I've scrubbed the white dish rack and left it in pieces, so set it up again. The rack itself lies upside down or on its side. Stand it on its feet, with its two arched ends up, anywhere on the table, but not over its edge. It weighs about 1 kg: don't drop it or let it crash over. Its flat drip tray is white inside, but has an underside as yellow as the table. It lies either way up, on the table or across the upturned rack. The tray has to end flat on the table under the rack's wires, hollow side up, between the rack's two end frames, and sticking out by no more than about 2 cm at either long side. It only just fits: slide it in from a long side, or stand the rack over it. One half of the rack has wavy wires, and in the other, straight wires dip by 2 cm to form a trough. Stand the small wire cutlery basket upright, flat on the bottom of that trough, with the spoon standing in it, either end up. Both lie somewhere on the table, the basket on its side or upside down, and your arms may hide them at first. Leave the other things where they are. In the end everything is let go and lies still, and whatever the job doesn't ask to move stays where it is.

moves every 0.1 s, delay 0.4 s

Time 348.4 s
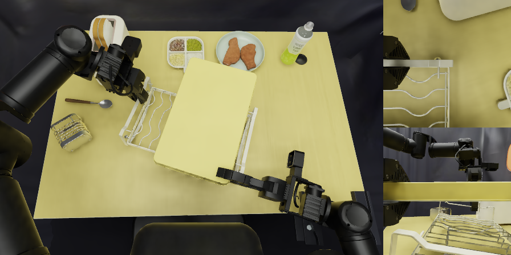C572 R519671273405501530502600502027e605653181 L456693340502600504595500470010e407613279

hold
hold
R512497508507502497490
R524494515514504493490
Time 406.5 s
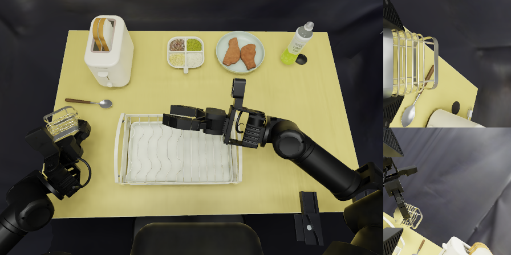C572 R477652312401501516510582557107e607649245 L396691316464560571590501544096e373636195

L520479500506517504490
L519478500506516505490
L520478501505516505490
L521479501506517505490
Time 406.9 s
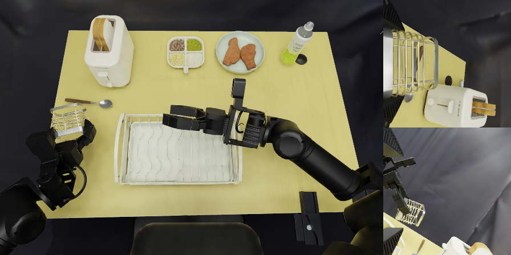C572 R477652312401501516510582557107e607649245 L405682317480551583598504521096e373632189

L520479501506517505490e503495489
L519482500506516504490
L519481502507516504490
L520484501506516505490
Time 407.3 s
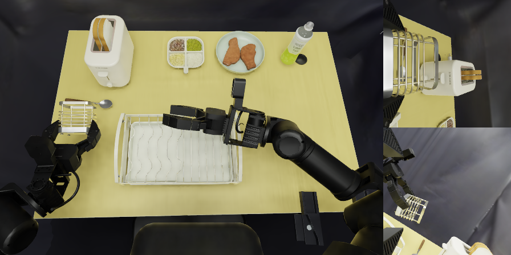C572 R477652312401501516510582557107e607649245 L414674317499543590599511496096e373628184

L519485501506516505490
L521486502506517505490
L519488502506516505490
L520488501506516504490
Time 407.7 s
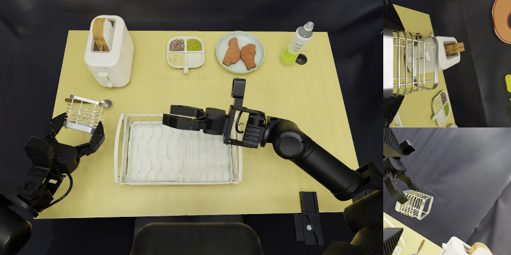C572 R477652312401501516510582557107e607649245 L423668317519537591595518473096e374626182

L520489501506517504490
L520489502506517505490
L519489503506516505490
L520488502506517505490e494502520
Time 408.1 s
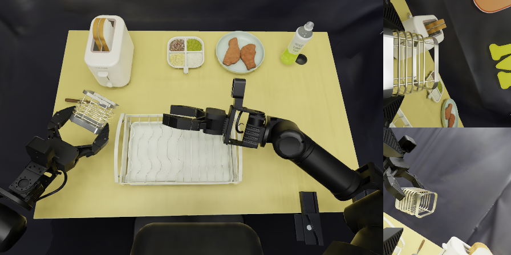C572 R477652312401501516510582557107e607649245 L432663317539531587584527453096e372624185

L520489502507517504490e494501522
R488501503 L521488503507516504490
R475501505 L521490501506517505490
R470500502 L523491500505513503490
